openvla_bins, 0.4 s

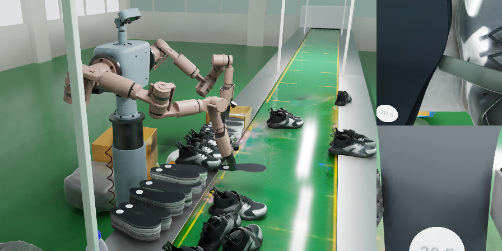R 206 184 1825, 35 87 35, -11 41 -91, 53. L 204 -42 2187, -5 93 36, -35 32 -88, 81. Camera 890, 0 -94 -34

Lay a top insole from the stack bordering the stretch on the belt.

144 168 166 131 130 123 154 128 128 128 128 128 128 254
